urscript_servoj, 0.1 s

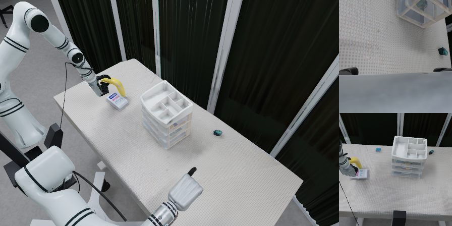R joints 5 -65 4 -92 -88 84 -4, 344 -381 173, 43 53 -73, 85 2 52, 106, tips -23 66 141, -31 158 141, -33 83 87, -45 85 69, -60 79 59. L joints -104 -58 38 -98 10 -11 189, 442 322 156, 95 17 -27, -30 20 -93, 31, tips -11 95 117, 6 122 147, 14 81 85, 30 85 76, 47 83 69. Camera 79 -583 967, 43 48 -76, 75 -67 0
servoj([0.0937, -1.1260, 0.0673, -1.6050, -1.5374, 1.4602, -0.0720]) # right
rq_move(0) # right
set_thumb([-0.023, 0.066, 0.141]) # right
set_index([-0.031, 0.158, 0.141]) # right
set_middle([-0.033, 0.083, 0.087]) # right
set_ring([-0.045, 0.085, 0.069]) # right
set_little([-0.060, 0.079, 0.059]) # right
servoj([-1.8101, -1.0190, 0.6657, -1.7147, 0.1789, -0.1854, 3.3001]) # left
rq_move(179) # left
set_thumb([-0.011, 0.095, 0.117]) # left
set_index([0.006, 0.122, 0.147]) # left
set_middle([0.014, 0.081, 0.085]) # left
set_ring([0.030, 0.085, 0.076]) # left
set_little([0.047, 0.083, 0.069]) # left

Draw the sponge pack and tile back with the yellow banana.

servoj([-1.8394, -0.9897, 0.7046, -1.8614, 0.1817, -0.0763, 3.2939]) # left
rq_move(255) # left
